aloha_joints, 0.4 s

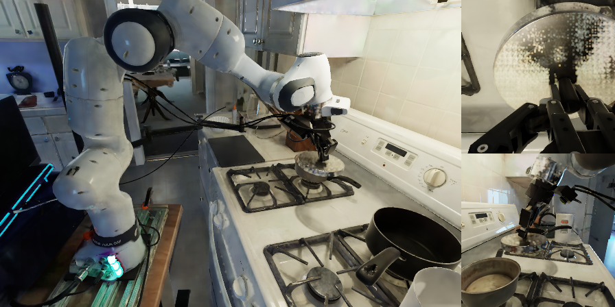R joints 0 10 16 -111 -5 142 7, 659 180 165, 33 8 -94, -26 97 -1, 21. Camera 322 -502 532, 2 88 -47, 100 -2 1
[0.005, 0.171, 0.277, -1.940, -0.089, 2.470, 0.124, 0.24]

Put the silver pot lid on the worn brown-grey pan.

[0.101, 0.312, 0.285, -1.761, -0.181, 2.422, 0.267, 0.00]
